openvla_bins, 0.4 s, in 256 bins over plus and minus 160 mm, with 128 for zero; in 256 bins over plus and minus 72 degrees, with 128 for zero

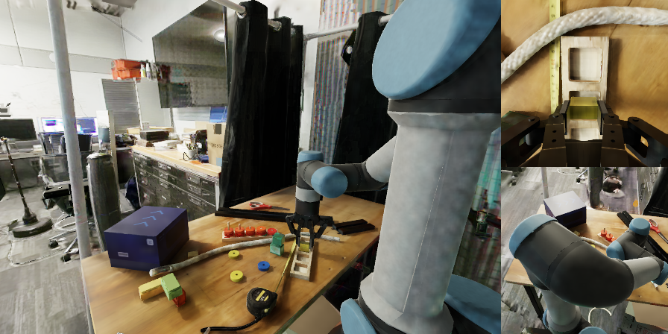R 182 249 750, 0 97 23, 95 8 -31, 29. Camera 461, -1 -97 -24

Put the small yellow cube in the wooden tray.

127 122 126 128 129 127 128
